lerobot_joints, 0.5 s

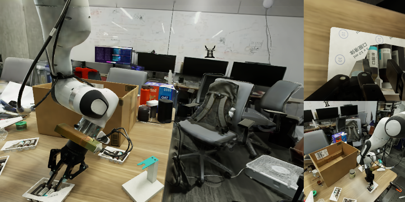R joints -2 36 1 -127 17 124 -25, 357 49 38, -59 26 -77, -5 94 35, 22. Camera 27 -302 449, 95 17 -27, 20 -97 9
{"j1.pos": -2.0, "j2.pos": 35.9, "j3.pos": 0.8, "j4.pos": -126.5, "j5.pos": 16.6, "j6.pos": 124.3, "j7.pos": -25.1, "grip.pos": 26}

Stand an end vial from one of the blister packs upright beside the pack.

{"j1.pos": -1.6, "j2.pos": 36.6, "j3.pos": 0.5, "j4.pos": -126.7, "j5.pos": 15.7, "j6.pos": 125.2, "j7.pos": -25.4, "grip.pos": 27}
